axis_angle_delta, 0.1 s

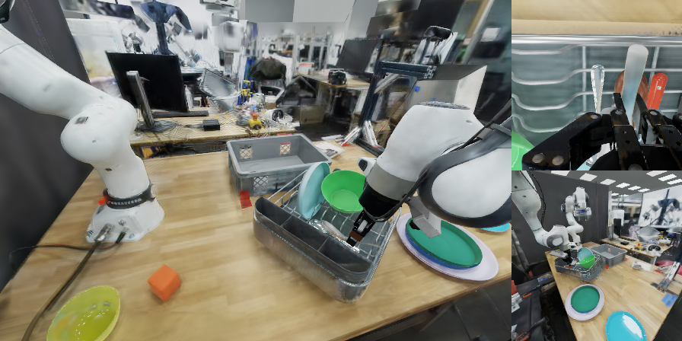R 446 236 109, 5 13 -99, -53 84 8, 14. Camera 187 577 536, 80 -24 -55, -27 -96 2

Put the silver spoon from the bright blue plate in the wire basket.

position: 1.1 0.5 -1.9; rotation: -0.29 -0.21 -0.93 0.8; gripper: 0.0
